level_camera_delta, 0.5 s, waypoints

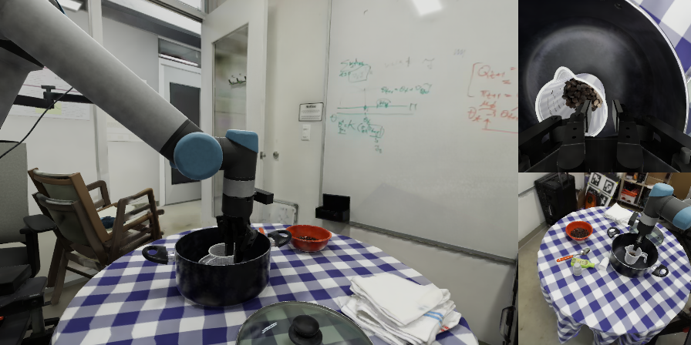R -56 278 599, -6 100 6, 71 9 -70, 26. Camera 369, 0 12 99, 100 -2 0

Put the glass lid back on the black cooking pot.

R518448487500498499504
